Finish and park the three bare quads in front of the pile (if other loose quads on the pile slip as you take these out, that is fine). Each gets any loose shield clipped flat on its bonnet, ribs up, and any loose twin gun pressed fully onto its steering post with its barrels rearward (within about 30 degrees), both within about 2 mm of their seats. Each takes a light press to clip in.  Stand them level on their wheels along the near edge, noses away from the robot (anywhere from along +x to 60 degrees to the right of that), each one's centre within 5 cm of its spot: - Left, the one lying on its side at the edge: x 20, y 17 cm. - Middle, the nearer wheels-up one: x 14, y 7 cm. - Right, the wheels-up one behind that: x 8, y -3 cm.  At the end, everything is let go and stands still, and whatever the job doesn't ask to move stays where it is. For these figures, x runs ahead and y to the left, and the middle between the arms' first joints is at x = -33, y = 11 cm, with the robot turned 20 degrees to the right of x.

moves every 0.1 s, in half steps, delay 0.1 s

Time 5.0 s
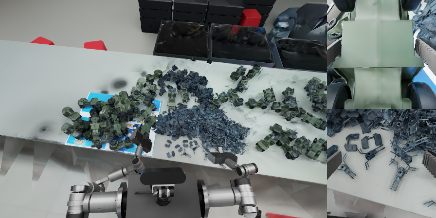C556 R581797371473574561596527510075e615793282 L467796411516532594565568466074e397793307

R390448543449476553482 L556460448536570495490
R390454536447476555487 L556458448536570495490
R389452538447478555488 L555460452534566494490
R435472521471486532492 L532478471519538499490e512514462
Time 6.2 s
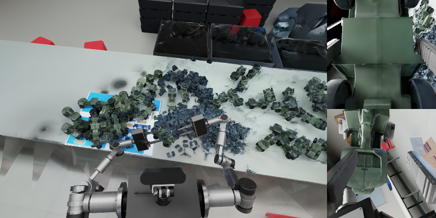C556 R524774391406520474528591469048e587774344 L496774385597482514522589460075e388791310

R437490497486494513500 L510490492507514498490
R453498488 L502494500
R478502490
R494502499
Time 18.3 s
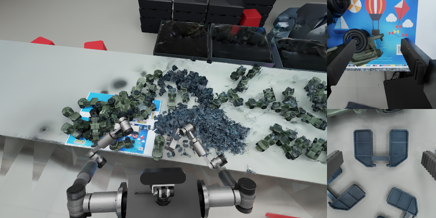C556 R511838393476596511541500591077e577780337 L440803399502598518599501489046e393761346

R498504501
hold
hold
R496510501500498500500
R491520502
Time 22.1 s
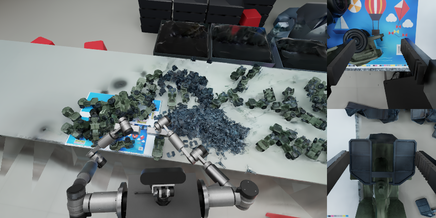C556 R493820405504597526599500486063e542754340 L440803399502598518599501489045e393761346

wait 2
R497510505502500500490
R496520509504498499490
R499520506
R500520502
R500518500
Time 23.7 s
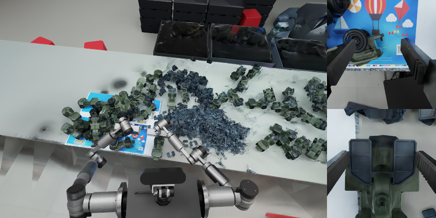C556 R492826407503596528599501487063e542755339 L440803399502598518599501489045e393761346

hold
hold
hold
R500500500500500500514
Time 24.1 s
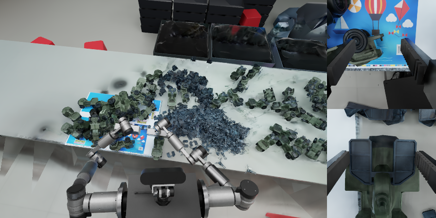C556 R492826407503596528599501487063e542755340 L440803399502598518599501489045e393761346

R502498500500500500510
R500480500500500500507
R500460500
R538460495500480500488
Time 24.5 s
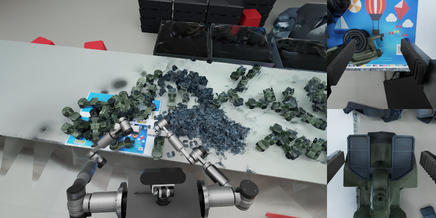C556 R492825406504596527599500487073e544757339 L440803399502598518599501489045e393761346

R574466492500460500488
R602486487500450500479
R620506481498440500483e598590477
R624518465499438498482e604582471
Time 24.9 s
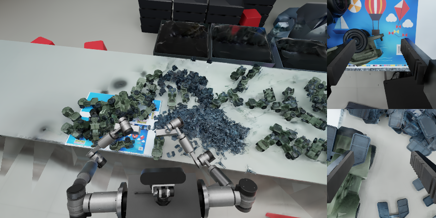C556 R512819404494596527596499526049e560772337 L440803399502598518599501489045e393761346

R617520453498438500488
R607526436498438500491
R600532424498440500494
R589530417498442500500
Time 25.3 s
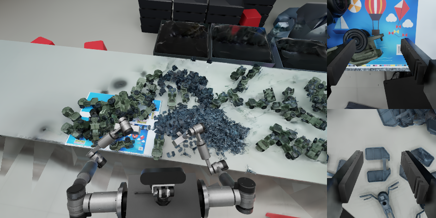C556 R534823391482596520573499568035e583786330 L440803399502598518599501489045e393761346

R584534410499444498500
R560550435499460498500
R535564457498472500500
R511556482500486500500
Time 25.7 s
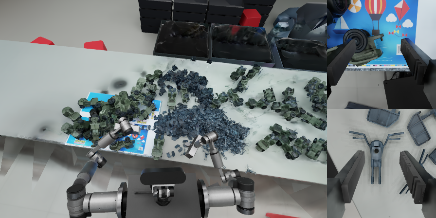C556 R546833377477596513547499588034e598792320 L440803399502598518599501489045e393761346

R496546499
R496524501
R498506500
R500500500
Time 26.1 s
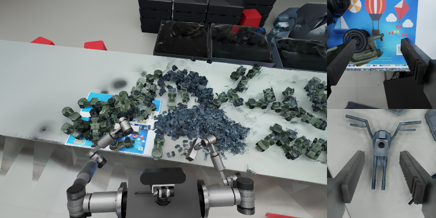C556 R546839377477597512547500588034e600793316 L440803399502598518599501489045e393761346

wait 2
R498512501500506500495
R493526502500510500495
R494524500498508500495
R496516499498508500500
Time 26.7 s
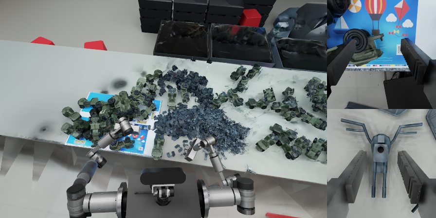C556 R545842377477596514550499587030e600794315 L440803399502598518599501489045e393761346

R498508500
hold
R500500500500500500472
R500500500500500500472
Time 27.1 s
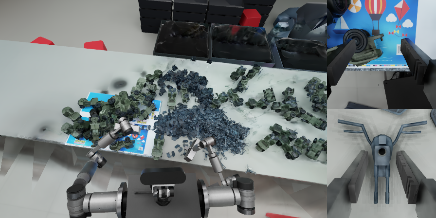C556 R544843377478597514553500585023e599794314 L440803399502598518599501489045e393761346

R500500500500500500483
R500500500500500500483
R500500500500500500483
R498480500
R498460500
R468442513500518500490
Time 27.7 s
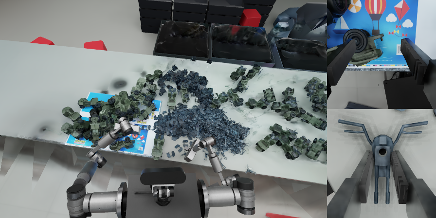C556 R545842376479597513553500585018e597794315 L440803399502598518599501489045e393761346

R438428524502538500490
R412426531502550500490
R401430535500558500490
R392434535502560500490
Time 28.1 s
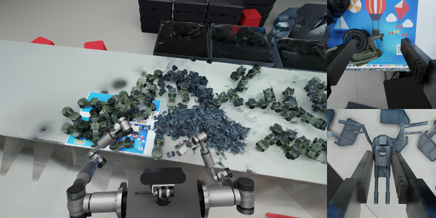C556 R531827382483597520577500564018e581790323 L440803399502598518599501489045e393761346

R390440534502560500490
R388450536500562500490
R383458539502566500490
R390468534502562500490
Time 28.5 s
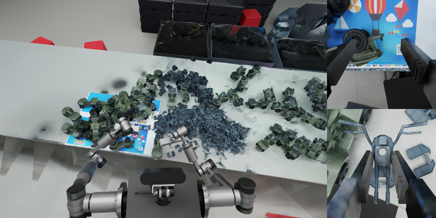C556 R508816390495597525598500520018e556777330 L440803399502598518599501489045e393761346

R401474531502556500490
R440500518500532498490
R471522507500510498490
R493518504
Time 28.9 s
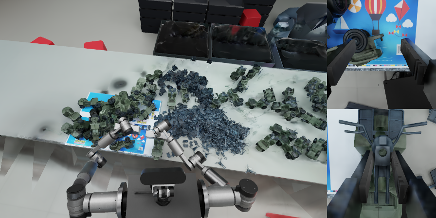C556 R491814396503596526599500487017e540760333 L440803399502598518599501489045e393761346

R498504501
hold
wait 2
R497508503502498500490
R494516507504498501490
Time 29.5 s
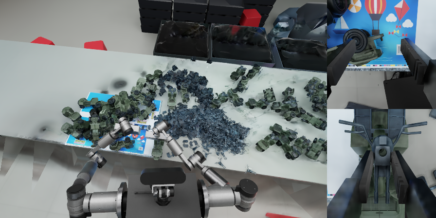C556 R491816396504596526599500486017e539760333 L440803399502598518599501489045e393761346

R497518503
R500518500
R500518500
R500516500
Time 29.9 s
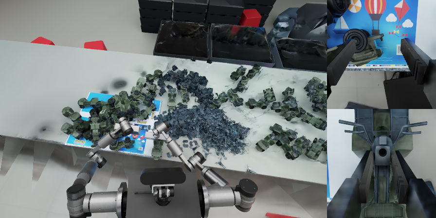C556 R489819397503596528599501487017e539761332 L440803399502598518599501489045e393761346

R500508500
hold
hold
hold
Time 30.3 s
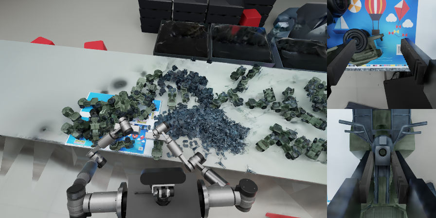C556 R490821397503596528599501487017e540761332 L440803399502598518599501489045e393761346

R500500500500500500519
R500498500500500500519
R500482500500500500514
R500466500
R523456483500490500514
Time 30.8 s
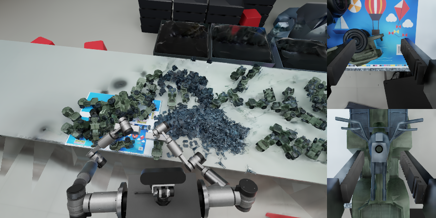C556 R490820396504596527599500486035e540762331 L440803399502598518599501489045e394761346

R545452468500482500514
R570476452500478502525 L515504498
R590498438498472500520 L533508494
R592516437498470500518 L562514485
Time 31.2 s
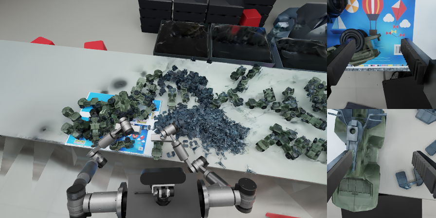C556 R501811389499596528600501501063e547772328 L442803399502598518599500489045e396761346

R592532437498470500508 L584518478
R585540441498472500500 L601520476
R577542449500476500500 L608522473
R554532464500484500500 L608524471e598514481
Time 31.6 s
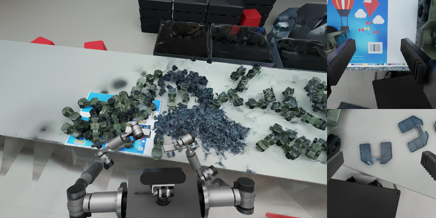C556 R520817376493596526597501524076e563786320 L460807394502598518599500489045e408763345

R537524474498490500500 L610522472e603514474
R517510488 L601526476
R505502497 L592532480
L560546490
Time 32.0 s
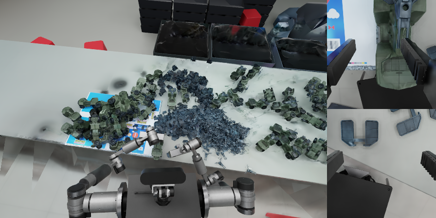C556 R527822371492596525595500530076e571791315 L483813389502598518599500489045e426765341

L526560502e533524469
L509554506e527528468
L505544503
L501524502
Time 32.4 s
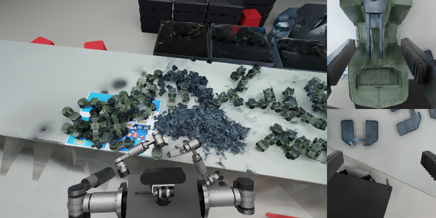C556 R527822371492597525595500530076e571791315 L489824389502598518599500488045e433768336

L502504500
hold
hold
L499514504499498498490
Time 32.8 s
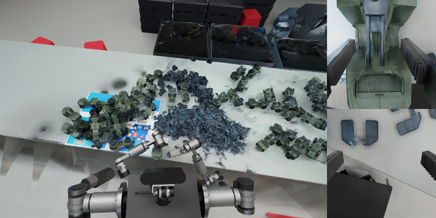C556 R527822371492597525595500530076e571791315 L489826389502598518599500489045e433768336

L498530508499496498490
L499528506500498498490
L501518504500500498493e510512484
L500510502e512508486
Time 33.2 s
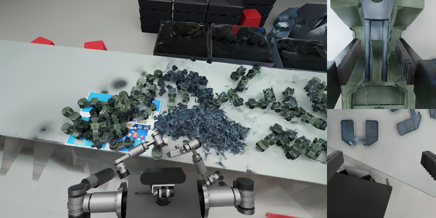C556 R527822371492597525595500530076e571791315 L488830391503598518600499490033e433770335

hold
L500500500500500500469
L500500500500500500469
L500500500500500500480
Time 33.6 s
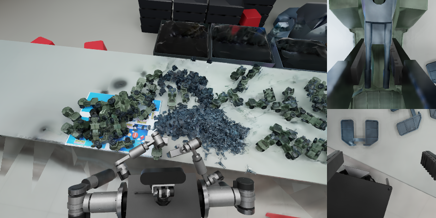C556 R527822371492597525595500530076e571791315 L488831391503598518600499490019e434771334

L500500500500500500483
L500500500500500500483
L500500500500500500483
L500482500
L500464500
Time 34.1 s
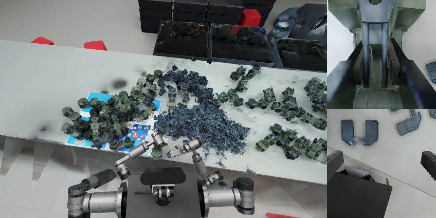C556 R527822371492597525595500530076e571791315 L488831391503598518600499490018e433771334

L463460501
L429460505500500502490
L404480505499502504490e448526495
L387498505e433534489
